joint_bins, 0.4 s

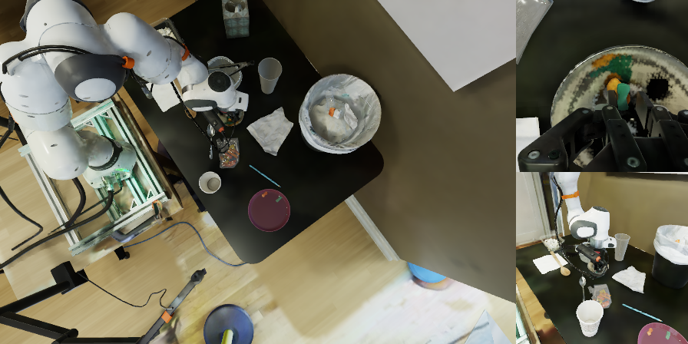R joints -1 33 -3 -135 21 169 -29, 493 -44 33, 3 5 -100, -10 99 4, 26. Camera 383 -440 1104, 8 10 -99, 86 -52 2

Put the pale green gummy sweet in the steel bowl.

135 98 111 119 119 106 128 121
